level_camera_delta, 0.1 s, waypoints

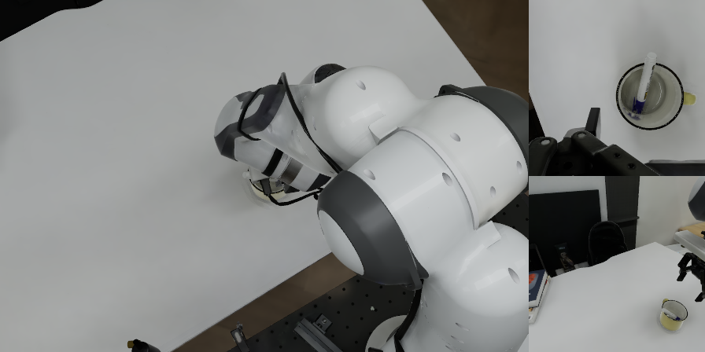R 20 1237 368, -24 97 -4, -23 -2 97, 88. Camera 1453, 0 96 26, 100 0 0

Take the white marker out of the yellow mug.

R488515506497510501500
